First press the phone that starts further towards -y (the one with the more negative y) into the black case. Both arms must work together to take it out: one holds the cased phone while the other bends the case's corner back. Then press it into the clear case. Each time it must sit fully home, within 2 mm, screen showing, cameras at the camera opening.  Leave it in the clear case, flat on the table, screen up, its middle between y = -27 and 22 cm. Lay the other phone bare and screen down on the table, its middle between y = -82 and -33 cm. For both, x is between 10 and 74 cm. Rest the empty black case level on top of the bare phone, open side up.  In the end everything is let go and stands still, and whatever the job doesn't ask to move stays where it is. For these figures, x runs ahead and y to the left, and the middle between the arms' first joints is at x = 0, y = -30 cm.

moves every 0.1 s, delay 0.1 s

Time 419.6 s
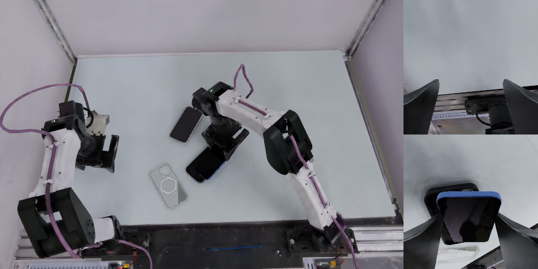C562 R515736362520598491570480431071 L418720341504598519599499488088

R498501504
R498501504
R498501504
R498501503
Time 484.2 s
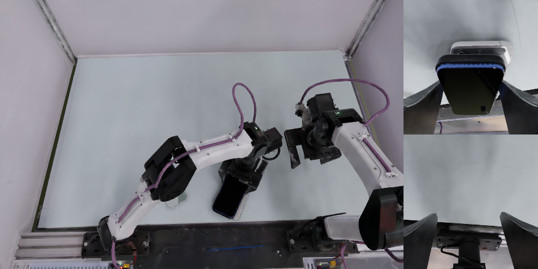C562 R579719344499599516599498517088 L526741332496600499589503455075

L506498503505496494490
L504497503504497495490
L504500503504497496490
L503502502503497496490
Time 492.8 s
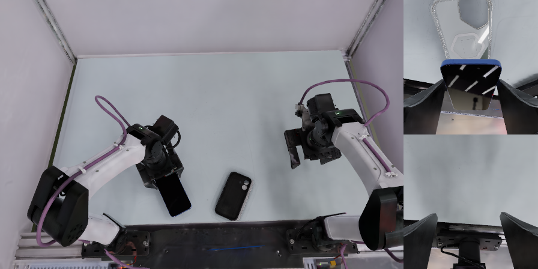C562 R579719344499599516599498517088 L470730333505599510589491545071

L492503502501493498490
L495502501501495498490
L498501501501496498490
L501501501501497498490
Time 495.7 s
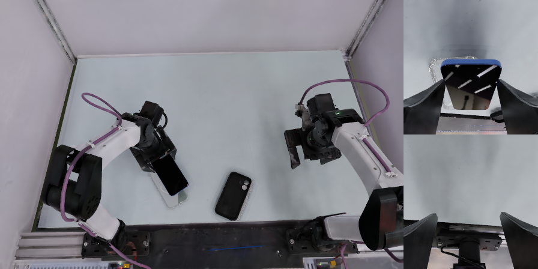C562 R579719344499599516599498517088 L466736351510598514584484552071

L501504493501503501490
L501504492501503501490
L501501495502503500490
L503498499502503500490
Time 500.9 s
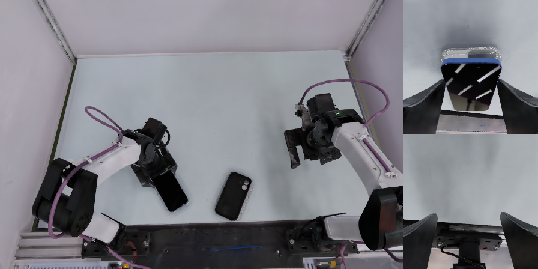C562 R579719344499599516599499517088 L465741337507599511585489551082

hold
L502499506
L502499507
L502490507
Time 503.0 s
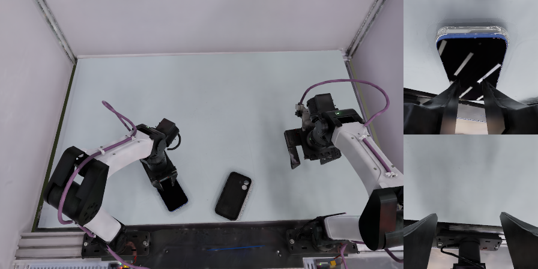C562 R579719344499599516599499517088 L469741333501600499588500548031

L500512500
L499513500
L499515500
L499514500
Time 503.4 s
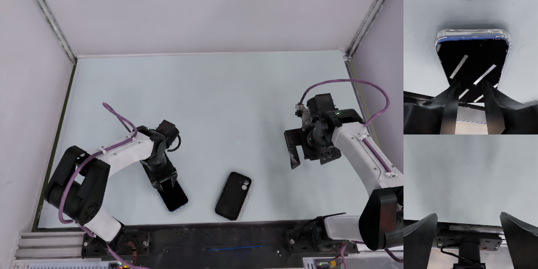C562 R579719344499599516599499517088 L469743333501600499588499548031

L499511500
L499510500
L499510500
L499510500
L499510500
L499510500
L499510500
L499510500
L499510500
L499506500
L499501501
L500492501
L500484502
L501473503
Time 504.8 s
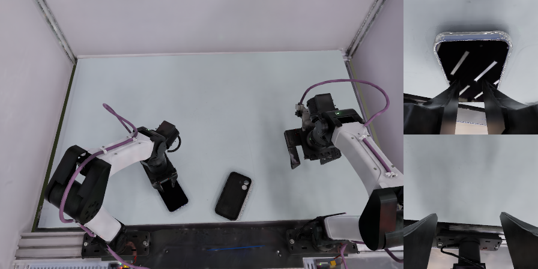C562 R579719344499599516599499517088 L469743333501600499588500548031

L502463504
L501455503501498500540
L500451501501498500540
L498463498500498500540
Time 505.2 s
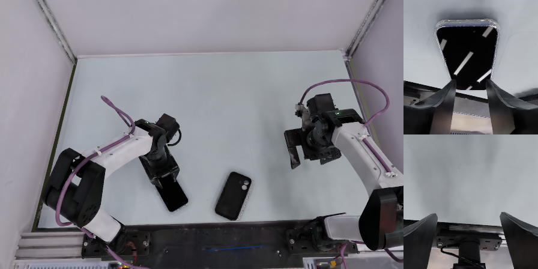C562 R579719344499599516599499517088 L470734334501600499588499548055

L497477496499498501520
L496489495499498501515
L498493497500498501506
L500493500
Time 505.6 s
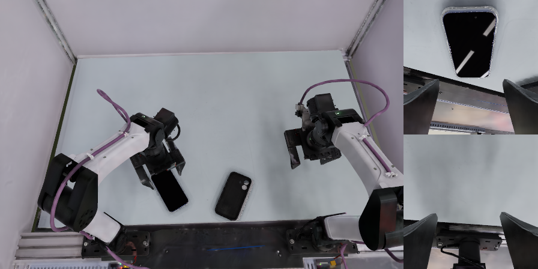C562 R579719344499599516599499517088 L469728333501600498588500548088

L500494501
L501494502
L501495503
L501496503
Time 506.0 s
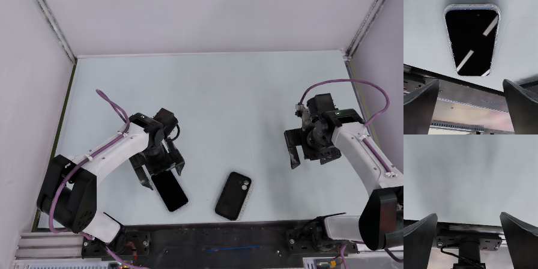C562 R579719344499599516599499517088 L470727333501600499587500549088

L500499502
hold
hold
hold
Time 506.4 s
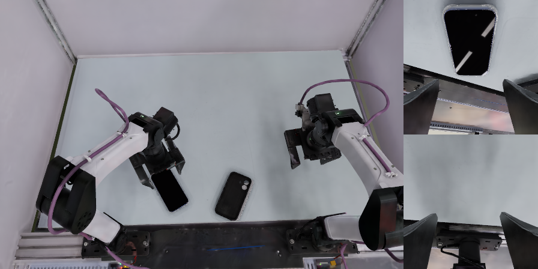C562 R579719344499599516599499517088 L470726334501600499587499549088

hold
hold
hold
hold
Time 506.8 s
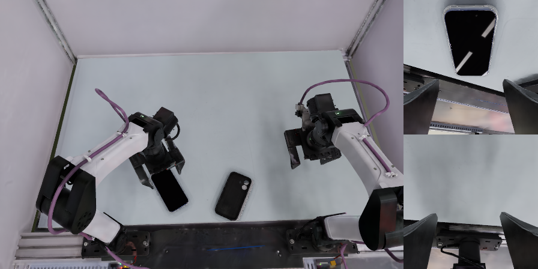C562 R579719344499599516599499517088 L469726334501600500587500549088

hold
hold
hold
hold
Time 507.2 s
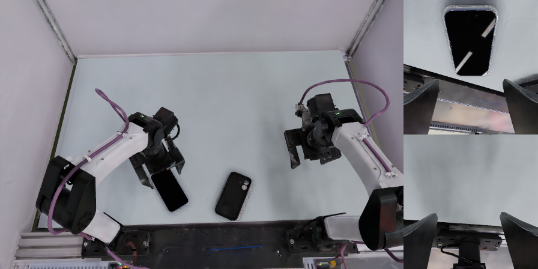C562 R579719344499599516599499517088 L469726334501600500587500549088

hold
hold
hold
hold
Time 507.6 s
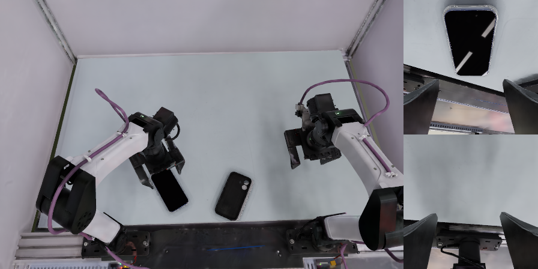C562 R579719344499599516599499517088 L469726334501600500587500549088

done
